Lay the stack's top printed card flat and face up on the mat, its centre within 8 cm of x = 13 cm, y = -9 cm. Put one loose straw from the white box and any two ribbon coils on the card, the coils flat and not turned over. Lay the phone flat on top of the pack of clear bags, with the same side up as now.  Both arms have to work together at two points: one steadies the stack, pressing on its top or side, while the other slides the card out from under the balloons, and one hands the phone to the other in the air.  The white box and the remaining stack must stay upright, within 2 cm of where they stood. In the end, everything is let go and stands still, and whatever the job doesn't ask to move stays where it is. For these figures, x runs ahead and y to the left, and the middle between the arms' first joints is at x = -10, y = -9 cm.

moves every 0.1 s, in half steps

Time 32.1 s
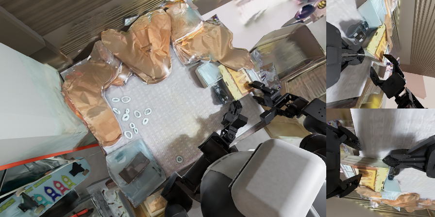C585 R617750300461579547449439561090e680650208 L601751285542543580588500453000e516698174

R514504479
R510504481
R511504483
R511504483 Le487498513
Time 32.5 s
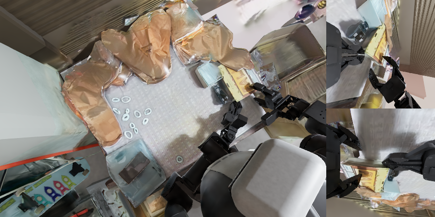C585 R618750298461579547449439561090e680649206 L601750285542543580588500453000e516698174

R511506483 Le485498516
R511504483
R511504483
R511504485 L500502498
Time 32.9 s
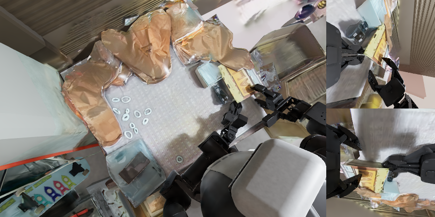C585 R619750296461579547449439561090e680648205 L601750286542542580588500453000e514697176

R509504486
R511504485
R511504483 Le488498513
R511504483 Le487498513
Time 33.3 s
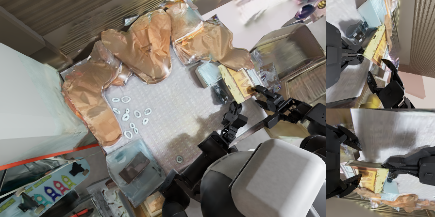C585 R620750295461579547449439561090e680647204 L601750286542542580588500453000e513697177

R509506484
R509506486
R509504486
R509504486
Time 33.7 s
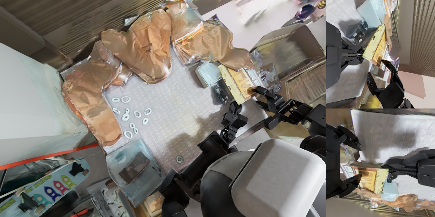C585 R621750294461579547450439561090e680646203 L601750286543542580588500453000e513697177

R508504490
R507504492
R505504493
R505504493
R505504493
R505504493
R505504493
R505504493
R505504495
R505504495
R505504493
R505504493
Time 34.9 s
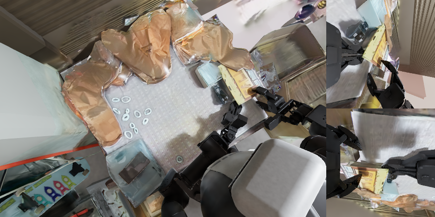C585 R621750293461579547450439561090e680646203 L601750285542542580588500453000e512697177

R503492497505500505482 L500500500
R500480500513500512482
R499472504518502515485
R500480502512502510494
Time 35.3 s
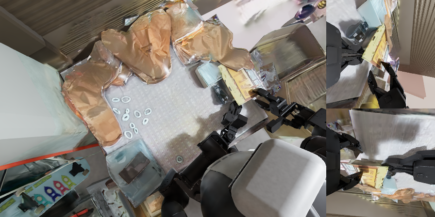C585 R621747293455572553454431556072e679644199 L601750285542542580588500453000e512697178

R499482504519500514483
R493478508529500522484 L500500502
R498486500528502525472 Le490498512
R497482503530502526480 Le488498513
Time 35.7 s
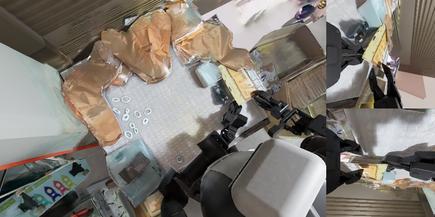C585 R620743293446553565466415541049e677646195 L601751285542543580588500453000e512697178

R497482507530500524472
R493484508530500524480
R494488510518502515463
R495496505503502505471
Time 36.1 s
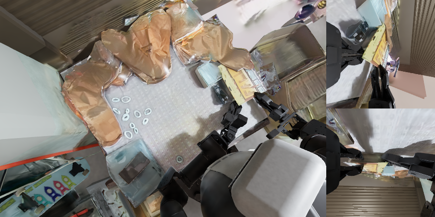C585 R620741294440536572478407528012e675651195 L601751285543543580588500453000e511697179

R502490498503500503484 L498498502
R511498483502500502494
R515498476502500502494
R515500474502500502494 Le490498512
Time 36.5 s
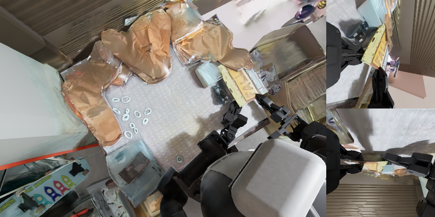C585 R621740291440533573479405525007e675650194 L601751285543543580588500453000e511697179

R515500476 Le490498512
R514502479
R512502481
R511502483500500500495 L498498502
